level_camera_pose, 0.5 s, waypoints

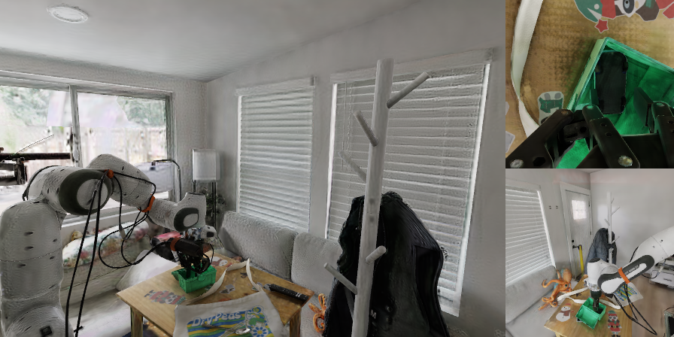R -232 581 1026, -6 100 1, -91 -6 42, 39. Camera 623, 0 13 99, 100 -2 0
R442645506494600501409494542039

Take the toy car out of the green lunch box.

R443646507496600501409496542038
